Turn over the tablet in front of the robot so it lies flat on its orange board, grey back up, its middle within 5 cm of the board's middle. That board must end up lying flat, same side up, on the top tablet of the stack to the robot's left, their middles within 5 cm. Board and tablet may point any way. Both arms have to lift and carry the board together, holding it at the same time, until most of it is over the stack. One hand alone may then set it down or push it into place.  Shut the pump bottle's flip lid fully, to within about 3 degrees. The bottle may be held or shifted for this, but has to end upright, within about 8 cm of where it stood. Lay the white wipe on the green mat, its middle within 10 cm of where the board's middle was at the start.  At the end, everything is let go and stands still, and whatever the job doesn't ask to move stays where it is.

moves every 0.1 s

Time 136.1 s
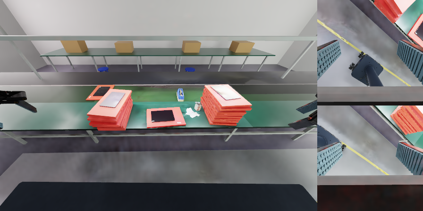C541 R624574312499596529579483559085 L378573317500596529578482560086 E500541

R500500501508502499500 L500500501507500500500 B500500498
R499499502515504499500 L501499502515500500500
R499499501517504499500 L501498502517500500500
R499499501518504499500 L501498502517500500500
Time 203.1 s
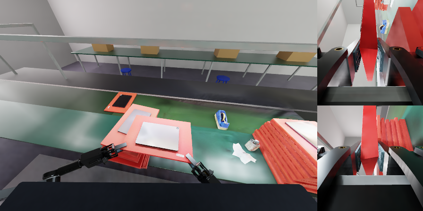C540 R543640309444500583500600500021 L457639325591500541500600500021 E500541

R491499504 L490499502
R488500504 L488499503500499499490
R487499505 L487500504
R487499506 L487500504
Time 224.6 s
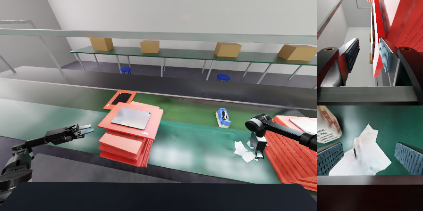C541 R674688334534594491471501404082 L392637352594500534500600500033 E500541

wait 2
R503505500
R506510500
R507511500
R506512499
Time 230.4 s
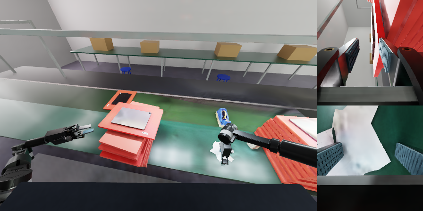C541 R620703331522597495471501404082 L392637352594500534500600500033 E500541

R486500498500499501500
R486500499
R486500499
R485500499500500501500
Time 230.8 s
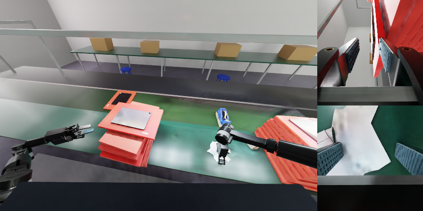C541 R614703331521598495471501404082 L392637352594500534500600500033 E500541

R485500499
R486500499
R486500499500500501500
R485500499
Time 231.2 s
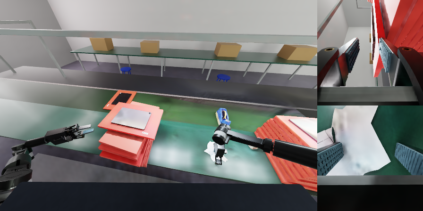C541 R608704331520598495471501404082 L392637352594500534500600500033 E500541

R486500499
R486500499500500501500
R486500499
R485500499501499501500
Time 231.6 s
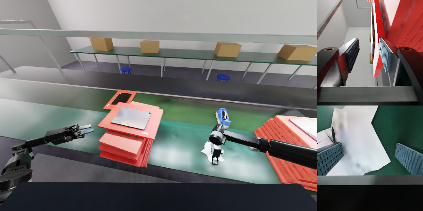C541 R603704330519598495471501404082 L392637352594500534500600500033 E500541

R485500499
R486500499500500501500
R486500498
R486500499
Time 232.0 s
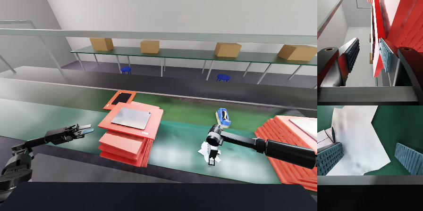C541 R596704330518598496472501404082 L392637352594500534500600500033 E500541

R485500499500500501500
R487500499
R496494499
R502488499
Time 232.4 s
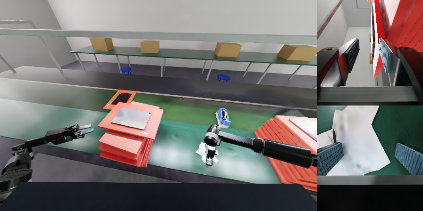C541 R592703329517598496472501404082 L392637352594500534500600500033 E500541

R505486499
R503492499
R502492500
R501488500
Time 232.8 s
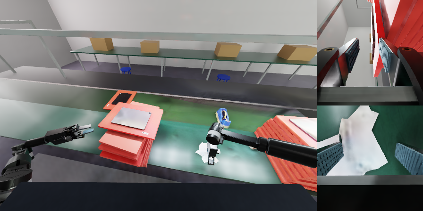C541 R593698329517598496471501404082 L392637352594500534500600500033 E500541

R502486500
R502486499
R502486500
R501491500
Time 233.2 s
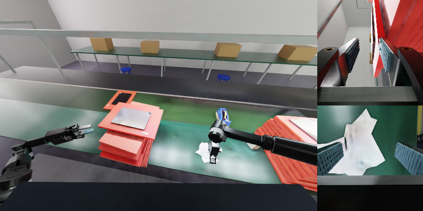C541 R594693329517598496471501404083 L392637352594500534500600500033 E500541

R500497500
hold
hold
hold
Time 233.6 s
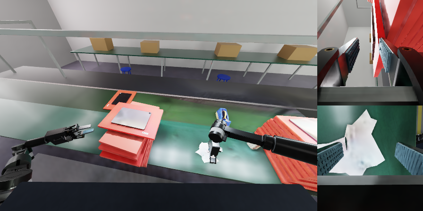C541 R594692329517598496472501404083 L392637352594500534500600500033 E500541

hold
hold
hold
hold
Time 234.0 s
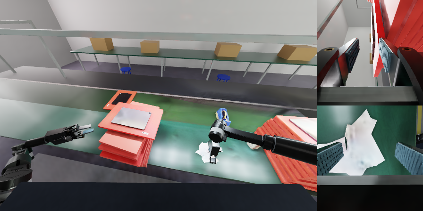C541 R594692329517598496472501404083 L392637352594500534500600500033 E500541

hold
hold
hold
hold
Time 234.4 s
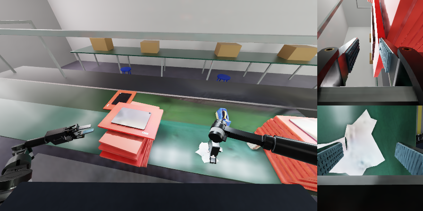C541 R594692329517598496472501404083 L392637352594500534500600500033 E500541

done
